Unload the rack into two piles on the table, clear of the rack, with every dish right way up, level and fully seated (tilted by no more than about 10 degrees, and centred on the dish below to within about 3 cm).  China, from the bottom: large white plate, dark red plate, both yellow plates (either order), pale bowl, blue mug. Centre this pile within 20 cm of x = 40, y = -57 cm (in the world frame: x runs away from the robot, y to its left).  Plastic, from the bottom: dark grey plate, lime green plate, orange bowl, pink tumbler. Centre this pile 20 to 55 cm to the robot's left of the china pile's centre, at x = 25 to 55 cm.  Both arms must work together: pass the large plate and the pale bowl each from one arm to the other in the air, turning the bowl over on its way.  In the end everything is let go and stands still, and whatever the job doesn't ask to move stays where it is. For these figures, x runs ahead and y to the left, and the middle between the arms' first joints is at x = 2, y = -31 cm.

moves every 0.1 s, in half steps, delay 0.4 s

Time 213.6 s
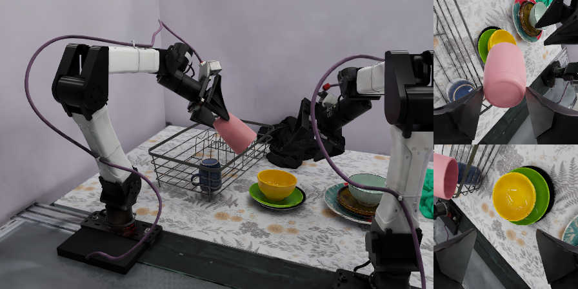C522 R557607488446572544583555511089 L507593504582557511550441436061

R516434501499512564500 L590450513480486434490
R515436500499512564500 L583456517480484434490
R513438500501512564500 L571454515480482434490
R511440504503510558500 L560450516486482436490
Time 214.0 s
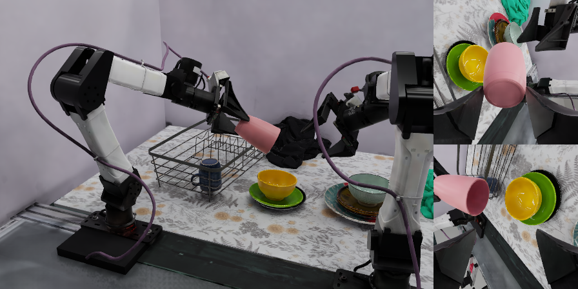C522 R565600489434555551563577499089 L523594501593535510535420452061

R506446504504506547500 L543442515492484444490
R505444506506506546500 L523436516501488455490
R507446506505508548500 L509436515506490466490
R503452505502510547500 L501446513509494476490
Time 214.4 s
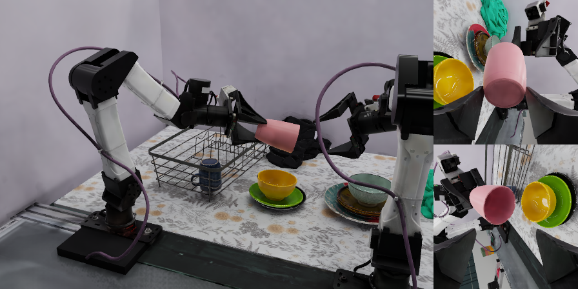C522 R569596489428538558540591490089 L536598500598516512519407468061

R498452510503510545500 L500464509506496484490
R491454513506504532500 L501476506506498489490
R484464514507500523500 L501480506505498491490
R483478515504500514500 L501486506506498493490
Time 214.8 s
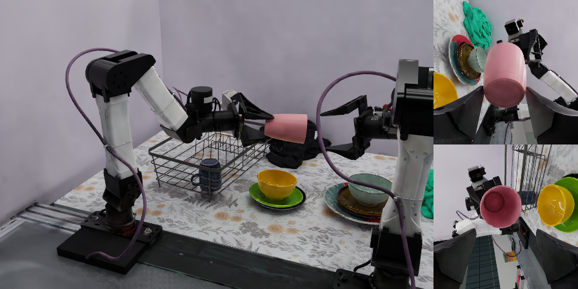C522 R571592491427523564518597486089 L540594501599501517506404472061

R480490514501500511500 L501492506
R484500512497500508500 L500494504
R492504511496500506500 L499496503
R497508508495500504500
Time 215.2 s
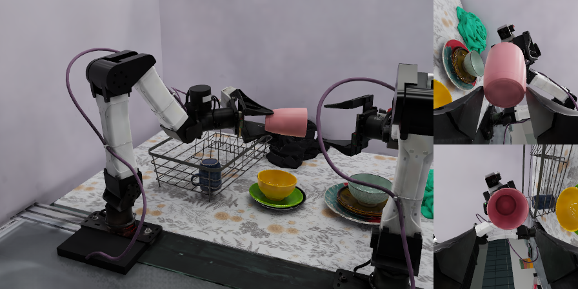C522 R571587492427511568504599488089 L540591501598497517502404471061

R497510508
R497510508
R497510508
R497508508
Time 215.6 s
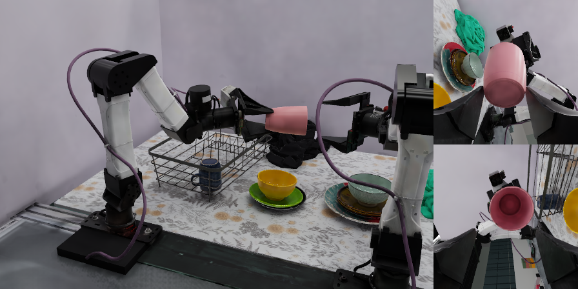C522 R569585492426508567501599489089 L541591502598495517500405470061

R498504505
hold
R500496500
R500496500
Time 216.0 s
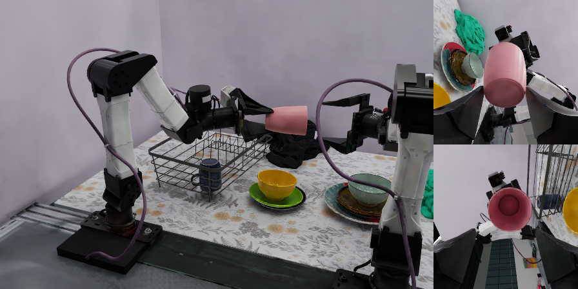C522 R569586493426509567500599487089 L541591502598495517500405470061

hold
hold
hold
R484502508502498499500
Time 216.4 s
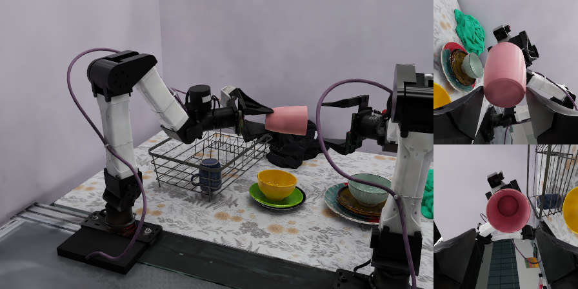C522 R569586493426509567499599486089 L541591502598495517500405470061

R466504518502496499500
R454506524
R455504527
R466496527
R483490521504504500500
R487488519504504500500
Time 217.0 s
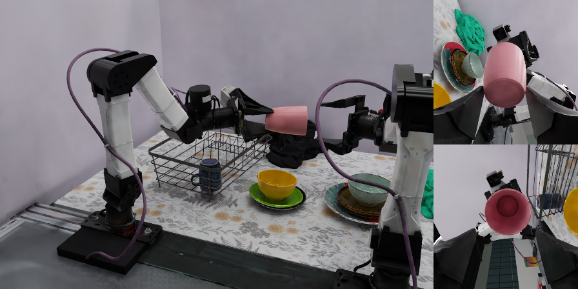C522 R566587494425509565500599487089 L540591502598495517501405470061

R489490518
R486492518
R485492516
R485492516
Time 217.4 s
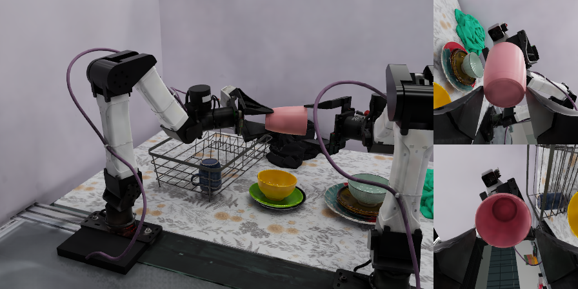C522 R559588496424509564500599486089 L540591501598495517501405470061

R488492517
R488492517
R493492514
R498492510
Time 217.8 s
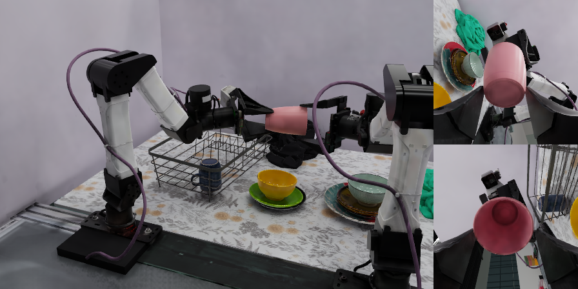C522 R557589497424509564500599486089 L540591501598495517501405470061

R502490508
R503490507
R503490505
R503490505
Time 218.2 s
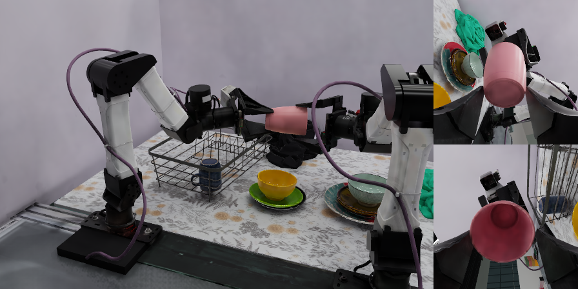C522 R555589499424509565500599486089 L541591502598495517501405470061

R503492505
R502494504
hold
hold
hold
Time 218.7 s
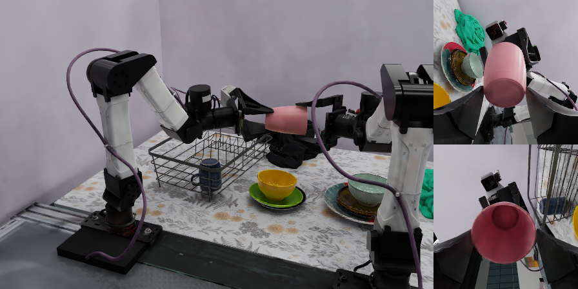C522 R555588499425509565500599487089 L541591502598495517501405470061

R500502500500500500460
R500500500500500500460
R500500500500500500460
R500500500500500500460
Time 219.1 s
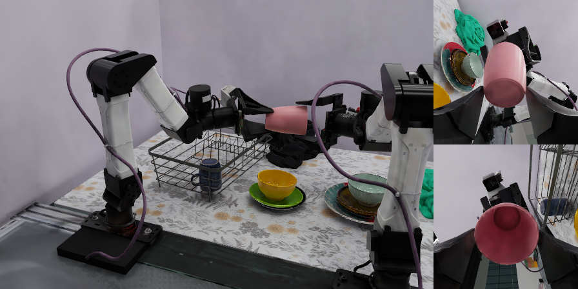C522 R555587500425508565500599487089 L541591502598495517501405470061

R500498500500500500460
R500498500500500500460
hold
hold
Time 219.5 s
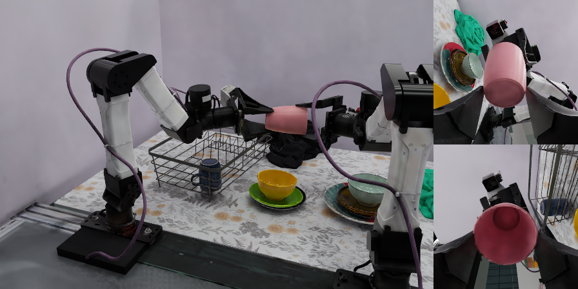C522 R555588500425508565500599487077 L541590502598495518500405470061

hold
hold
L500502500500500500517
L500502500500500500517
L500502500500500500516
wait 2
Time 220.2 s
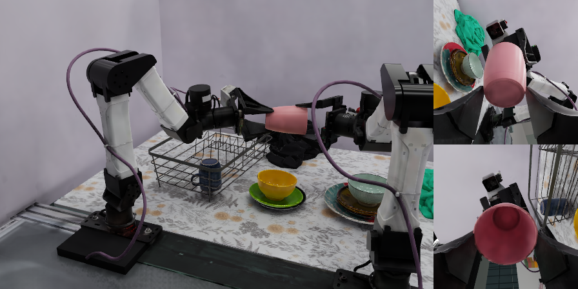C522 R555588500425508565500599487077 L541590502598495518500405470061

hold
hold
L476506496501500502500
L450510492500500504500
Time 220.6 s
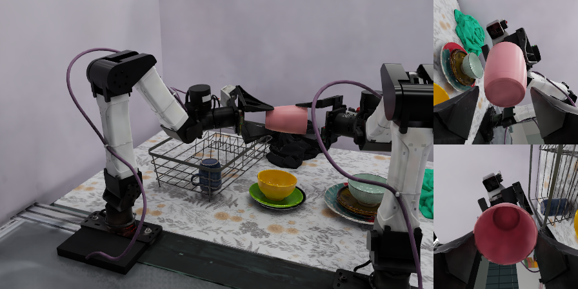C522 R555587500425508565500599487077 L541590502598495518500405470076

L435514488504502514500
L428526487507506523500
R516502497501498493490 L441540488509512538500
R532504494503496488490 L448562487508514549500
R532506489508490474490 L453574489506516559500
R525508484512486464490 L456568492509518562500
R503510474515478456490 L454566491509518562500
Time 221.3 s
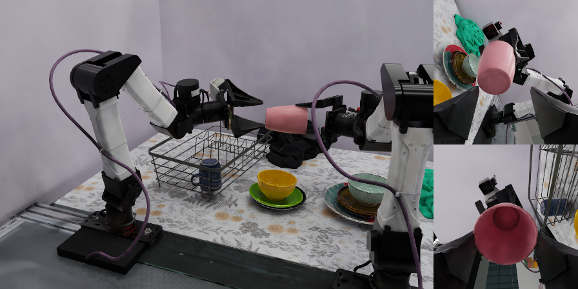C522 R555587500425508565500599487077 L532586502598494518501407464076

R491510467517474450490 L452572487508520565500
R485514463517472446490 L447580485506518565500
R483520459514470445490 L443578482506520565500
R481524458514470445490 L441576483508518565500
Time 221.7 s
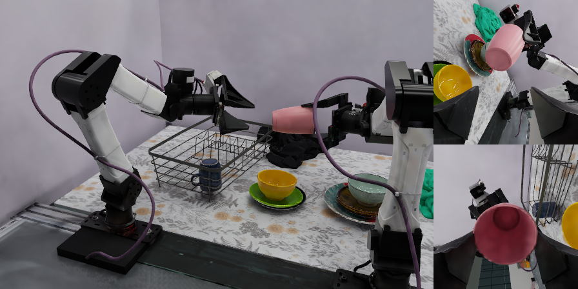C522 R560588501426515565510599489077 L526588502598513514518413455076

R476528458512472446490 L440576486506518565500
R476530458512474446490 L439576489508516565500
R479526459513476443490 L438574489508516565500
R481522460515476442490 L437572488508514565500
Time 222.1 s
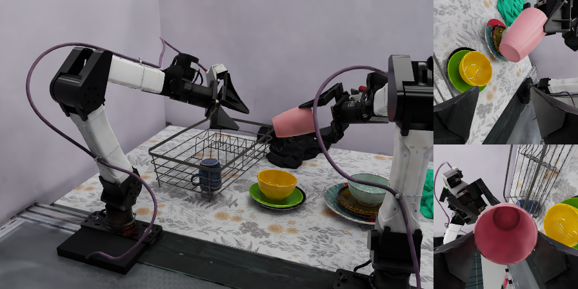C522 R559589500425528560535594499077 L520591503593536510535425444076

R482520462516476444490 L439568487510516564500
R483518464516476444490 L440564486510516564500
R487520467516476444490 L442560485512516563500
R487518468516476444490 L443558487513516565500
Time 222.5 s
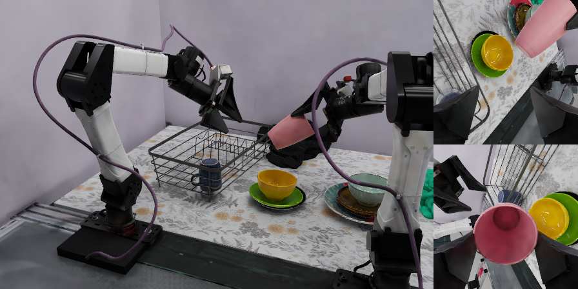C522 R555592496427544553556582509077 L514596504581558509549441436076

R488516470518476443490 L441558488513516565500
R491516471518478443490 L443558491512514563500
R492514473518478443490 L443558491511514561500
R495514476518478445490 L446556492509512558500
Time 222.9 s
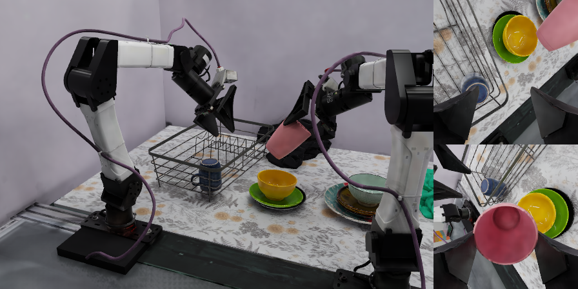C522 R552596493435558549574564522077 L508601505565575511557461428076

R497512479518478445490 L450554492509510553500
R502510481517480448490 L457550493506508541500
R504508485516484455490 L464546495503504530500
R508504489515486462490 L470544492498502523500
